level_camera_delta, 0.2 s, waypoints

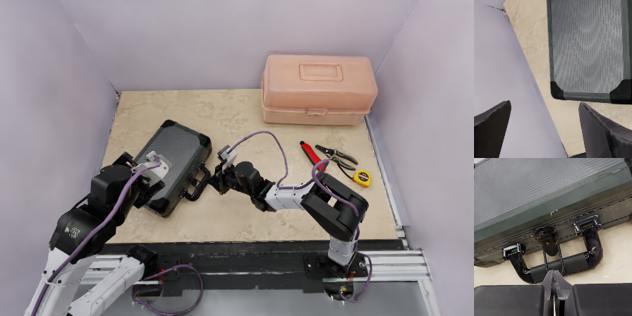R -109 839 364, -84 31 45, 54 38 75, 0. L -293 635 288, -3 56 83, 66 64 -41, 73. Camera 925, -1 88 47, 100 1 0

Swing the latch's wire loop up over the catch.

R503531484519492477500 L500500500500501500499
